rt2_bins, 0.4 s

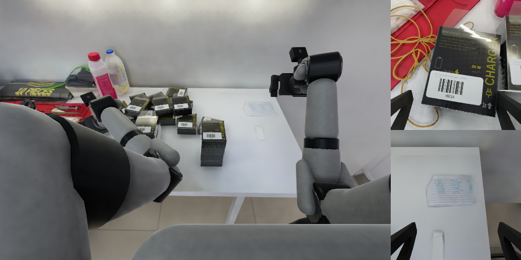R 626 -245 184, 72 -2 -70, -2 -100 1, 90. L 599 422 33, 51 42 -76, 64 -77 0, 89. Base. Camera 64 63 562, 70 0 -72, 0 -100 0

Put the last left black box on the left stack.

0 128 128 128 128 128 128 0 125 129 127 126 131 128 0 128 128 128
